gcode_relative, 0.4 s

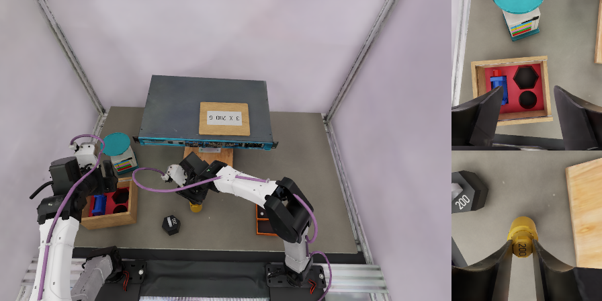R 244 58 92, 10 48 -87, 96 -26 -3, 26. L 247 345 214, 78 5 -62, 10 -99 5, 70. Camera -140 -46 964, 57 -1 -82, 2 -100 3

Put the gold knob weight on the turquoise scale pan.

T1 G91 G1 X-35.8 Y-45.8 Z44.5 A6.9 B4.5 C-8.8 S0.1
T2 G91 G1 X-33.5 Y-72.7 Z24.0 A-1.2 B-13.5 C-21.1 S70.4
